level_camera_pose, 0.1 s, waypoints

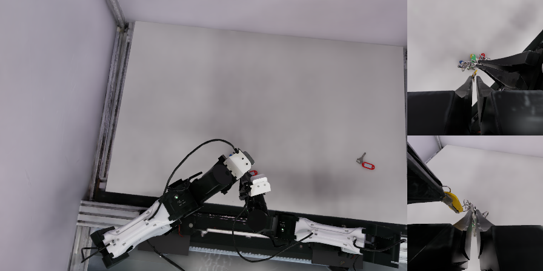R 124 1152 160, -24 11 96, 97 2 24, 1. L 85 1087 156, 64 59 49, 61 0 -79, 3. Camera 1369, 0 97 23, 100 0 0
R531788290476511596597502524001 L521772289564559549561500421003

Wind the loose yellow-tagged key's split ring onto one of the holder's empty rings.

R532791290479513597598499521000 L521772289563560549561499421000
